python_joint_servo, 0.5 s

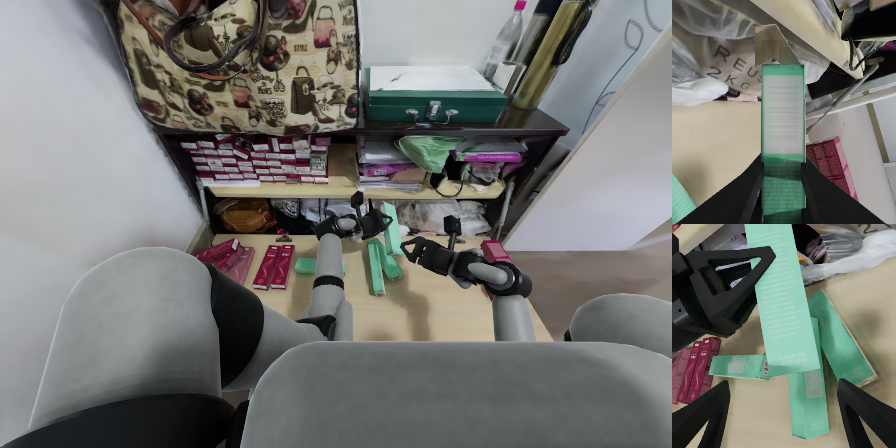R joints 30 12 13 -140 51 64 4, 465 -149 202, 72 44 -54, 5 -81 -59, 69. L joints 5 -22 -1 -87 16 54 -25, 601 -104 181, 53 -79 -32, -24 -50 83, 18. Torso joints 11. Base. Camera 65 61 718, 70 0 -72, 0 -100 0
right.servo_j([0.522, 0.204, 0.235, -2.451, 0.890, 1.126, 0.065])
right.gripper.move(0.069)
left.servo_j([0.090, -0.383, -0.025, -1.522, 0.280, 0.939, -0.436])
left.gripper.move(0.018)
torso.move(0.011)
base.move(0.000, 0.000, 0.000)

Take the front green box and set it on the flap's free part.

right.servo_j([0.546, 0.183, 0.208, -2.451, 0.786, 1.111, 0.057])
right.gripper.move(0.070)
left.servo_j([0.068, -0.399, 0.016, -1.397, 0.281, 0.805, -0.526])
left.gripper.move(0.012)
